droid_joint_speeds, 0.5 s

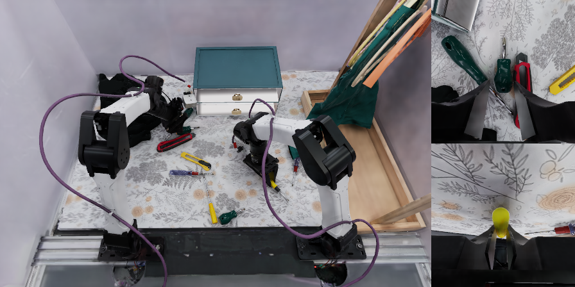R joints 36 120 79 -66 0 -1, 221 -146 15, -23 -18 -96, 61 -79 0, 17. L joints -8 121 89 -39 33 57, 443 180 50, 21 -58 -79, -94 -35 0, 38. Camera -129 20 853, 52 2 -85, 0 -100 -3

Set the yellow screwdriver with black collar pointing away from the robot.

[0.29, -0.50, -0.30, 0.16, 0.04, -1.00, 1.00, 0.00, 0.00, 0.00, 0.00, 0.00, 0.00, 0.55]
